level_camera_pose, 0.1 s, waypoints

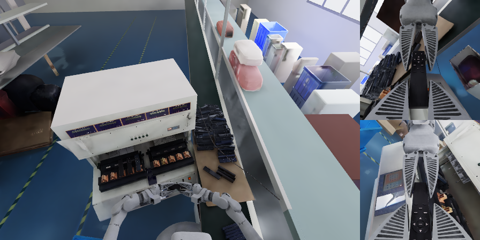R -26 1223 488, -83 37 41, -2 -76 65, 47. L -81 1228 492, 82 37 44, 0 76 -65, 39. Camera 1322, -2 72 69, 100 2 0
R494806372417537541498424565047 L480807373582537544500576435039

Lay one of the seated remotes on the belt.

R494806372417538541498424565015 L480807373581537545501576435000
